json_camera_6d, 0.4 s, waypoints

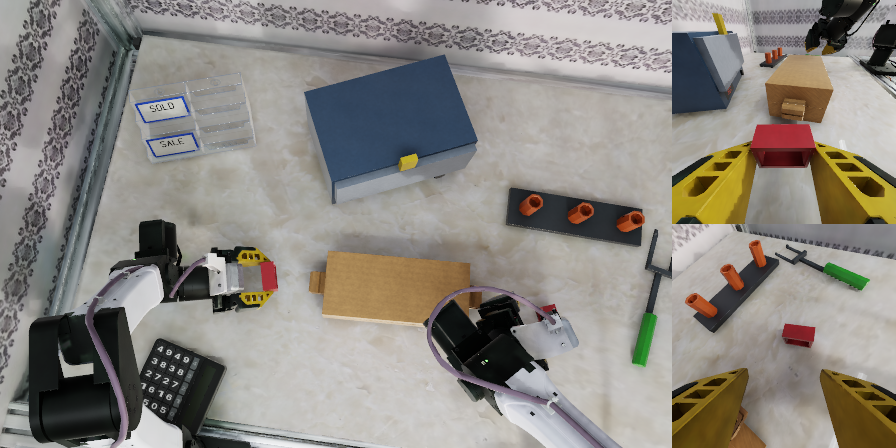R 301 164 857, 60 -22 77, 42 91 -7, 69. L -119 90 893, 96 -4 28, 12 96 -24, 46. Camera 946, 0 -24 -97
{"right": {"position": [0.301, 0.164, 0.857], "rotation": [0.681, -0.363, -0.636, 0.416, 0.906, -0.071], "gripper": 0.069}, "left": {"position": [-0.119, 0.090, 0.893], "rotation": [0.263, -0.262, -0.928, 0.116, 0.964, -0.239], "gripper": 0.046}}

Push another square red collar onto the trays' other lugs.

{"right": {"position": [0.319, 0.165, 0.871], "rotation": [0.658, -0.324, -0.680, 0.353, 0.930, -0.102], "gripper": 0.069}, "left": {"position": [-0.119, 0.090, 0.893], "rotation": [0.266, -0.258, -0.929, 0.116, 0.965, -0.235], "gripper": 0.000}}
